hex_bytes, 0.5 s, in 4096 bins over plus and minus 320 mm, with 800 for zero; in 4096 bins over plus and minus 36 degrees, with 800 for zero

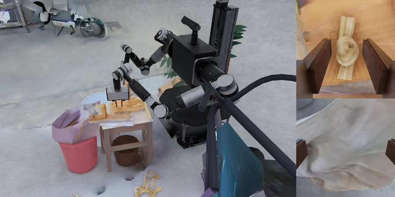R -223 1174 1983, -21 97 -10, -34 3 94, 74. L -196 1033 1433, -2 95 31, 100 0 8, 29. Camera 1529, 0 56 83, 100 0 0

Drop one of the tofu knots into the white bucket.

80080080080080080000080B80475180080080096F
